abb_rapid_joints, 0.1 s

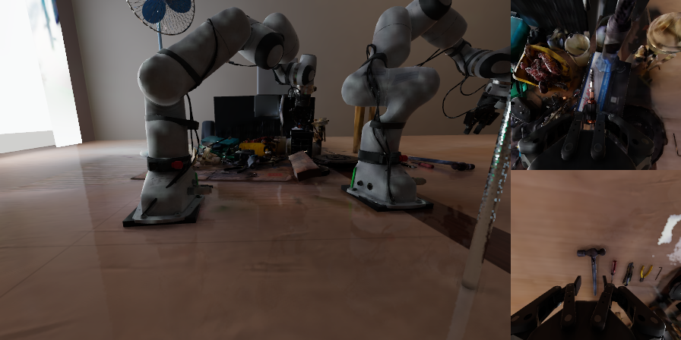R joints -34 32 -49 -100 50 116 76, 234 -956 178, 34 1 -94, 0 100 1, 50. L joints 103 -51 -135 -68 -23 122 -38, 574 -246 205, 34 -1 -94, -3 -100 0, 22. Camera -664 160 245, 97 -12 -23, -12 -99 0
T_ROB_R: MoveAbsJ [-34.4,31.9,-49.1,-100.4,50.4,116.4,75.7], vmax, fine, tool0;
T_ROB_R: g_MoveTo 50.3;
T_ROB_L: MoveAbsJ [103.0,-51.2,-134.8,-68.0,-23.1,121.9,-37.6], vmax, fine, tool0;
T_ROB_L: g_MoveTo 22.5;

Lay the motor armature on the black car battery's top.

T_ROB_R: g_MoveTo 50.1;
T_ROB_L: MoveAbsJ [102.7,-51.4,-135.1,-69.0,-23.3,123.0,-37.0], vmax, fine, tool0;
T_ROB_L: g_MoveTo 0.3;
